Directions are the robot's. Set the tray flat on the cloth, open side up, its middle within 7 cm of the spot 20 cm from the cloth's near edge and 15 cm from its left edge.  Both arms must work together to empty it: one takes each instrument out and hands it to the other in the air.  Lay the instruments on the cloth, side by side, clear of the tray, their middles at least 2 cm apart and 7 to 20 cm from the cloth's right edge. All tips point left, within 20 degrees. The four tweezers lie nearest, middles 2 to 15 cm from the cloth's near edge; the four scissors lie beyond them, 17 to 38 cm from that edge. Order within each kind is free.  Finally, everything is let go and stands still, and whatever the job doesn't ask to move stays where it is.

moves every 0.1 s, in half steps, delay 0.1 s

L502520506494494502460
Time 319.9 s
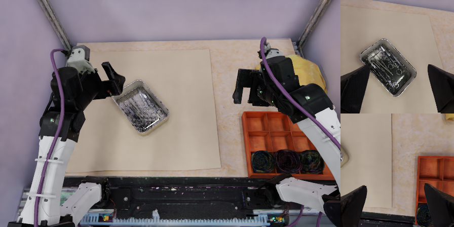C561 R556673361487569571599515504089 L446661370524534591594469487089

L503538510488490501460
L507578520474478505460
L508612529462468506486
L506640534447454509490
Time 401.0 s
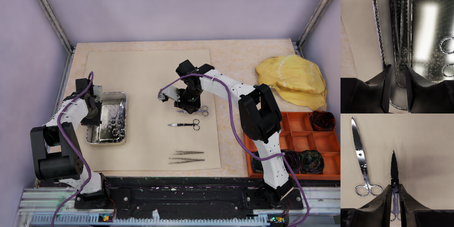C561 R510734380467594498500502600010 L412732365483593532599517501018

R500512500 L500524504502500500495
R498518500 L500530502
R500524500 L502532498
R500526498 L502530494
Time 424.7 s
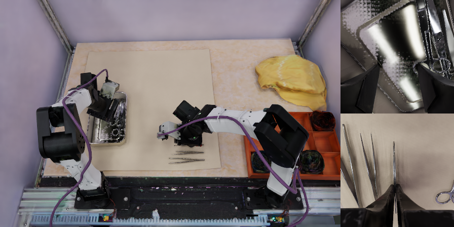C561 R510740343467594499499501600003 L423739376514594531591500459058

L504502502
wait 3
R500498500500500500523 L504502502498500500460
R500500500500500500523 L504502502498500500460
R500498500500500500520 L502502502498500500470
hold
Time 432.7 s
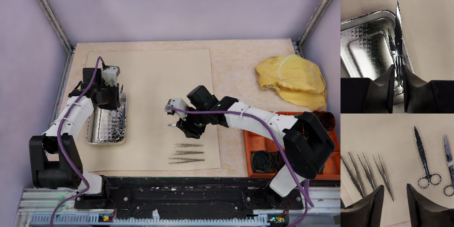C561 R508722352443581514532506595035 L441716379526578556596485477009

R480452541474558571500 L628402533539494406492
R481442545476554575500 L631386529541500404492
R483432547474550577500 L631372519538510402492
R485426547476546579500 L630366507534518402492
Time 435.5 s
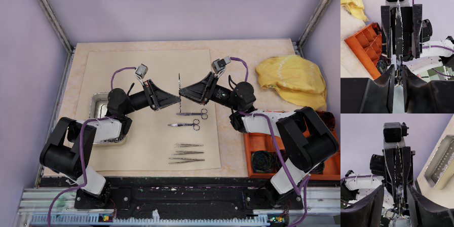C561 R502677369408483536499592540035 L501681364594486531501409458009

R497512514502506500500
R497512512502506500500
R497510510
R500500506
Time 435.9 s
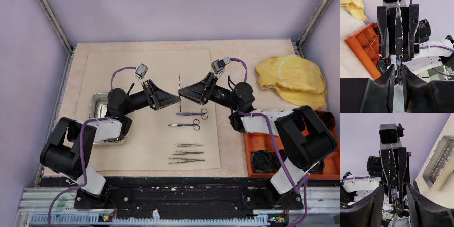C561 R501679371409484538500592539035 L501681364594486531501409458009

R502492502
R502492500
R500496498
R500498500
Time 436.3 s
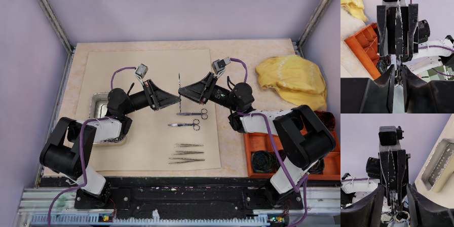C561 R501679371410483539500591541035 L501681364594486531501409458009

hold
hold
R500502500498500500464
R500502500498500500464
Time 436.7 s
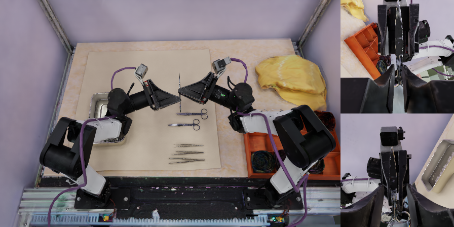C561 R501679371410482539500591542029 L501681364594486531501409458009

R500502500498500500477
R500504500498500498491
R500504500498500498491
R500504500498500498491
R500504500
R500504500
hold
R500504500
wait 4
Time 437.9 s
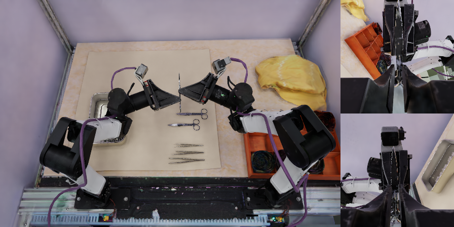C561 R501679371410482539500591542010 L501681364594487531501409459009

hold
L500498500502500498514
L500498500502500498512
L500498500502500500511
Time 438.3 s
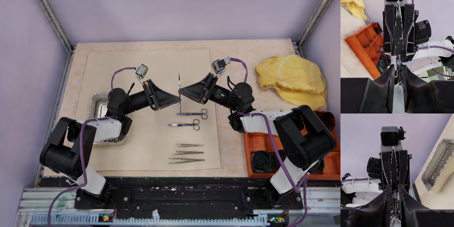C561 R501679371410484539501591540010 L501681364594487531501409459015

R500492498
R502490498
R502490498
R518494501504500500491 L480498499
R534498506506502498491 L460498500
R529518524513506481491 L427506514500486504500
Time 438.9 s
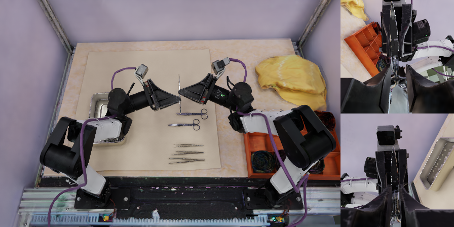C561 R501680371409485539502592540010 L500681364594487530501409459021

R525540546518512463491 L398516528495474510500
R507564558525510441491 L391536542489456523500
R492572566532508428491 L399558552480444537500
R492582566535502418491 L409586553473440553500
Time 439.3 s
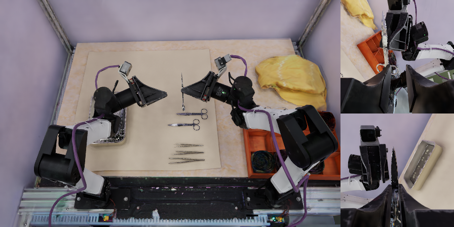C561 R504686378410497543519586547010 L487679369590489542509410457021

R496602562533498412491 L409612555464438562500
R501620552527490407491 L399628550458440574500
R502634542523482405491 L391628542455446582500
R509636527519472405491 L385626520455454588500
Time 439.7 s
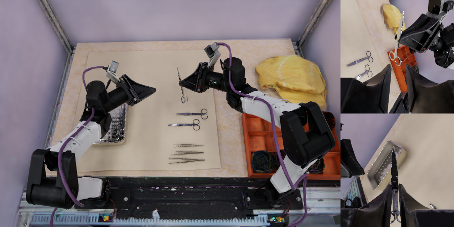C561 R502693389413521545547562562010 L476686377575513565540413471021

R513628517517464407491 L380624499453464591500
R520616509517456411491 L377622477449474593500
R524606503517450415491 L376614463445482595500
R528602494513442419491 L375612449441492595500
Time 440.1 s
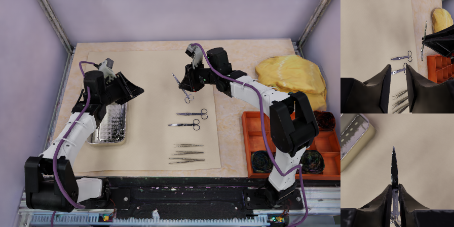C561 R502706395422551537557531576010 L463696382551547572573432493021

R531596488508438422491 L375616437437498593500
R533592482504432426491 L376620421433506590500
R533588476502428430491 L379614411431512588500
R534584470498428438491 L395616412436516576500
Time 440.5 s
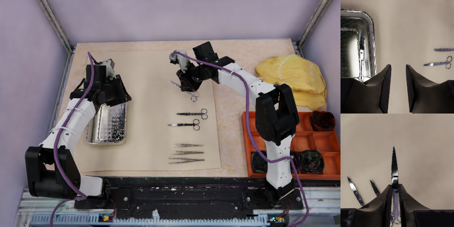C561 R503715397434571526543508590010 L450705380528574562592462505021

R532580466493430446491 L410618419442518565500
R522578463490442457491 L442616433457514546500
R514578465488454467491 L465610446470510530500
R506570466487470477491 L479594453479506519500
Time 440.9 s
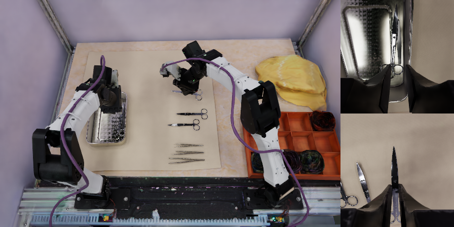C561 R505726397450586508510497599010 L439721372505591541600493504021

R499558474489482485491 L490572469487504511500
R499540480490492491491 L491544481492502508500
R501524486492496496491 L491530483494502508500
R501516488492500498491 L491524477492502508500
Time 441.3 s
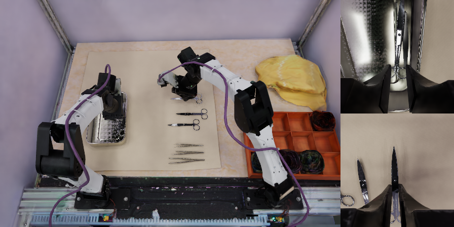C561 R505732394456590502500498600010 L438729371502593538600497503021

R501514490492500498491 L490524471490502507500
R501516488492500498491 L490526469488502505500
R501516488492500498491 L490526467486502505500
R503516488492500498491 L492524469488502505500
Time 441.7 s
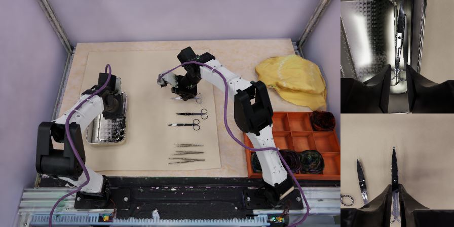C561 R505732395456590502500498600010 L438729371502592539600497503021

R501514488492500500491 L493516478490502505500
R500508492 L495510482492500504500
R496500496 L497504488
R496496498 L500502492
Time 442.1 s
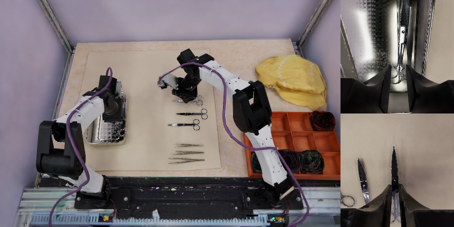C561 R506735393458591499499501600010 L437732369500594535600499502021

R496496498 L500500494
R496496498
R496496500
R498496500
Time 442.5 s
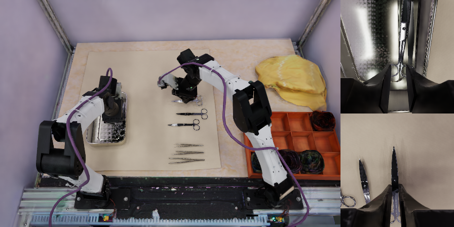C561 R506735393457590498499502600010 L437732367499594533600500502021

R500496500 L502498504
L502498504
L502498504
L502498504
L502498504
L502498504
L502498504
L500498504
L500498504
L500498504
R496504502 L502508504502502500494
R494510502 L502518502502502500494
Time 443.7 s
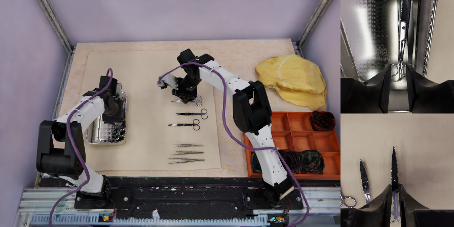C561 R505735393457590498499502600010 L437732367499595533600500502020

R494510502 L502518502502502500495
R492516500 L502522508504502498500
R492522498 L501522512506502498500
R492524496 L501520514508502498500
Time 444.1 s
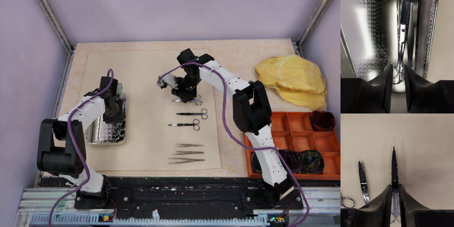C561 R505735394456590499499501600010 L437734368499594533600500502015

R492528494 L502520506
R494530494 L500520498502502500500
R494534494 L500520494
R494536492496502496491 L499522490496502500500
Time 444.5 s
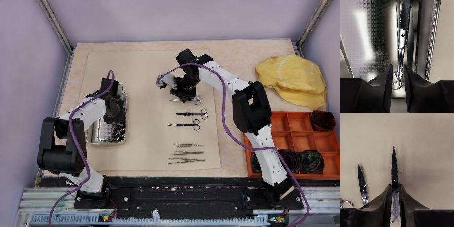C561 R503735394455589500499499600010 L437736369500594535600500502015

R496538492496502496491 L499518490
R500538492494500494491 L500514492
R502534492494500494491 L500510494
R502532494494500494491 L500508494
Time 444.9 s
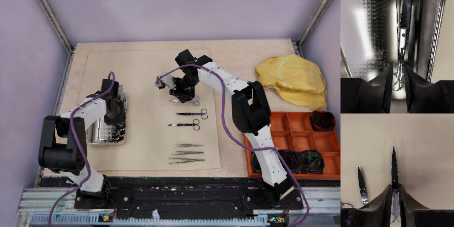C561 R503735394455589500499499600010 L437738368499594533600500502015

R502532494496500494490 L500508494
R504530494496500494491 L500508494
R502526496496500496490 L500508496
R502520498 L500504500
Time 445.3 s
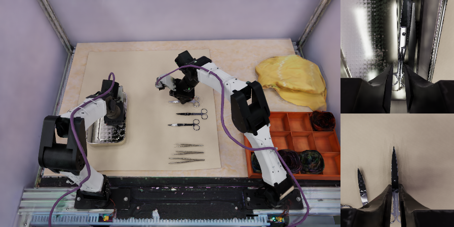C561 R503737393456590499499501600010 L437738367499595533600500502015

R504510500
hold
R502498502
R502496502
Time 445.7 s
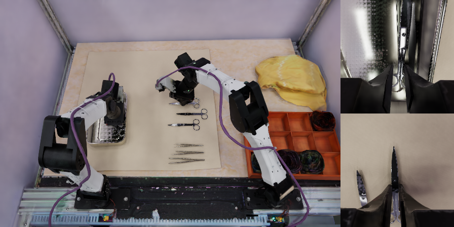C561 R503740393457590498499502600010 L437739368499594533600500501015

R502498502
hold
hold
hold
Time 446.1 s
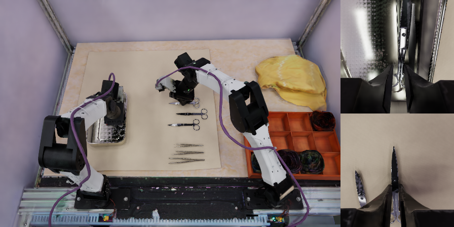C561 R503740393457590499499501600010 L437739368499594533600500501015

hold
hold
hold
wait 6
R502492498500500500515 L500500498500500500486
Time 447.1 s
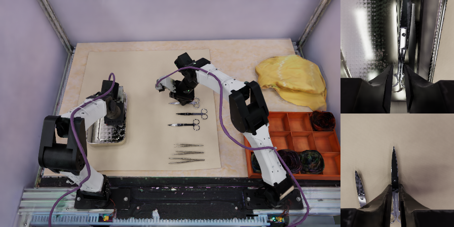C561 R503740393457590499499501600010 L437739368499594533600500501015

R502486498502500500515 L500500498500500500486
R502484498502500500514 L500500498500500500491
R500484502 L498500498500500500492
R500484504 L498500498500500500492
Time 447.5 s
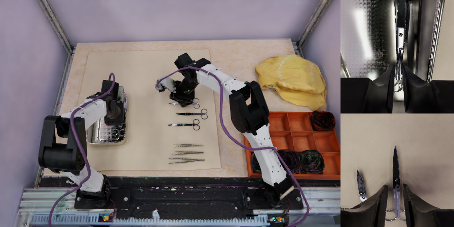C561 R503740393457590498499501600024 L437739368500594533600499501010

R500484504
R500484504
R500484504
R500484504
R500484504
R500484504
R498484504
R496484504
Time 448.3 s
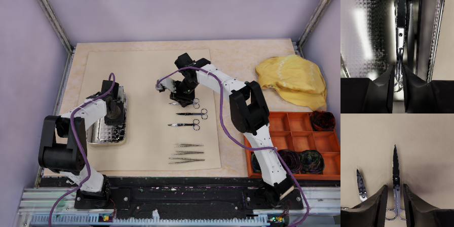C561 R504740393458591498499501600024 L437739368500594533600499501010

R496486504
R494486506
R494488506
R494494506
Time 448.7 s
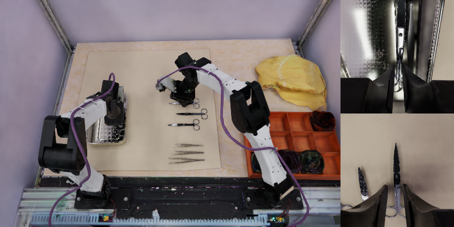C561 R504738392458591499500501600024 L437739368500594533600499501010

R494498504
R496500502
R496502502
R496504500
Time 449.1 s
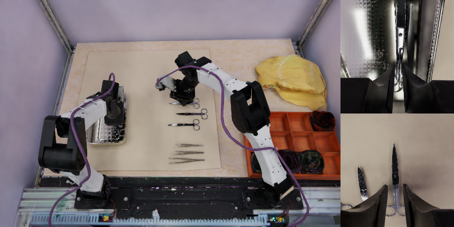C561 R503737393457590500500500600024 L437739368500594533600499501010

R498504500
R498504500
R498504500
R498504500
R498504500
R498504500
R498504500
R498480504504500504534 L496476496510498501492
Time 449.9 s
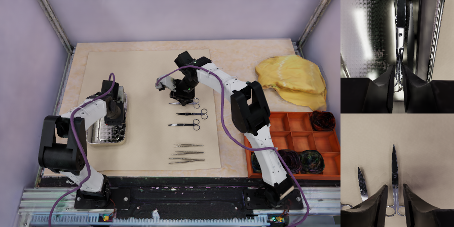C561 R503737393457590500499500600024 L437739368500594533600499501010

R496456506508500506534 L492452492520498499492
R503412510513506513524 L489402489530496496492
R511368513517512519500 L488350503539494492492
R513366513512536533500 L520342531548490471492
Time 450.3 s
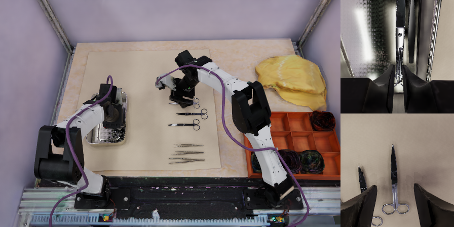C561 R503733394455589502500497600057 L437733364501592539600499501010

R514392507503558544500 L553360547551486449492
R516440503489574555500 L589394557550488427492
R513470511480582563500 L611412562549490413492
R503472514478580571500 L621412561549496405492
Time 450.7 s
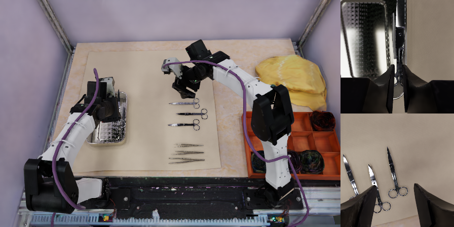C561 R504714393443580517518493598057 L441717367511582556599484503010

R497456516479578579500 L627400559552502401492
R495430514481572587500 L633376556552514397492
R497412512483566593500 L634358548554522395492
R502402506480558599500 L636344532550534395492
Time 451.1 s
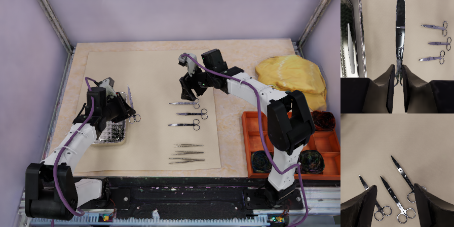C561 R506712391429562534555519581057 L457714371542559569581442501010

R508402498478552603500 L637338514548544397492
R515398487474540605500 L635340490541558404492
R519394475472532607500 L628340469537568410492
R528384462472522609500 L621344451536574422492
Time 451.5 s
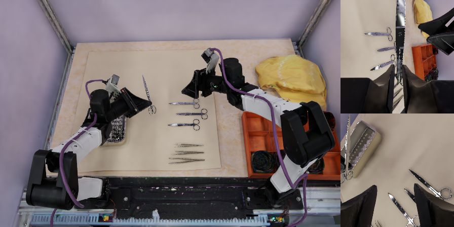C561 R508702388419533547558554561057 L475702373571525566547413482010

R535378448474512611500 L614352438534574434492
R534378438476502605500 L606374440531562452492
R532382432478494597500 L597388449530548464492
R507400440486492575500 L576404472527530476492
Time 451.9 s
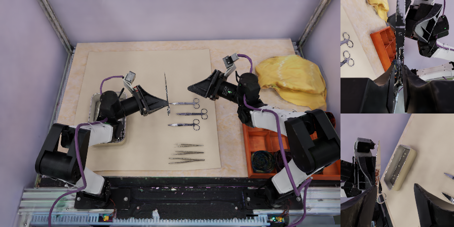C561 R512691382415506552534582546057 L490693368590501544515406471010

R487418451493492558500 L557420489525516481492
R482444469498496538500 L530440500519506487492
R483472481499500524500 L518450505515502489492
R494498500497506514500 L509454511513500491492
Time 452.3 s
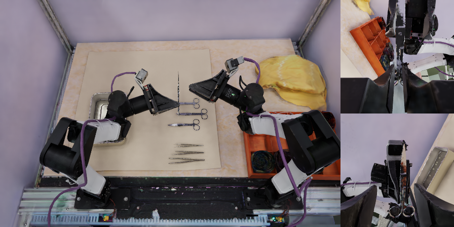C561 R510677373413481545502590543057 L500687362595492531504407463010

R497512510496508508500 L507454512513498491492
R495520514494510504500 L507456512513498491492
R489522515494510502500 L507456512513498491492
R481520515494510502500 L505460510512498493492
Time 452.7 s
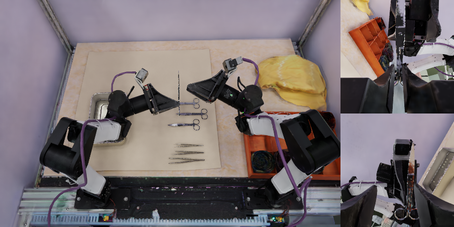C561 R508675372413478544499590543057 L500685363595491531503407462010

R479520517494510502500 L504472506508500494492
R477520521494512500500 L502488502
R475518525496512500500
R478516527498512500500
